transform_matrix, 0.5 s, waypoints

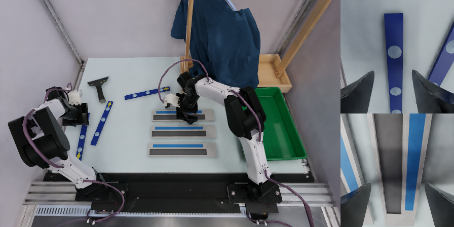R 366 -60 19, -2 28 -96, 100 0 -2, 88. L 310 458 38, 40 4 -91, 8 -100 -1, 58. Camera -126 11 858, 51 2 -86, 1 -100 -2
right matrix: 0.001 1.000 -0.018 0.366 0.961 0.004 0.278 -0.060 0.278 -0.017 -0.960 0.019; gripper: 0.088
left matrix: 0.912 0.075 0.402 0.310 0.066 -0.997 0.037 0.458 0.404 -0.008 -0.915 0.038; gripper: 0.058

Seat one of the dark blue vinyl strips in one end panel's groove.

right matrix: 0.090 0.993 0.082 0.369 0.926 -0.114 0.361 -0.060 0.368 0.043 -0.929 0.058
left matrix: 0.926 0.075 0.370 0.304 0.068 -0.997 0.032 0.457 0.371 -0.005 -0.928 0.020
